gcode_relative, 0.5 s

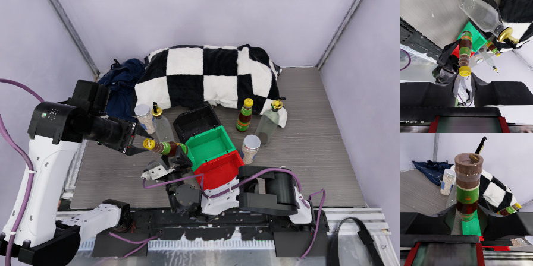R 200 126 175, 95 29 10, 22 -87 45, 52. L 170 181 302, 28 -35 -89, 85 -35 40, 31. Camera -114 15 854, 49 2 -87, -1 -100 -3

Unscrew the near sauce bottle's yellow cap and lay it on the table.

T1 G91 G1 X3.6 Y-3.1 Z2.7 A-1.2 B0.8 C3.1 S28.6
T2 G91 G1 X3.6 Y4.6 Z4.0 A0.5 B-1.3 C-0.4 S15.5
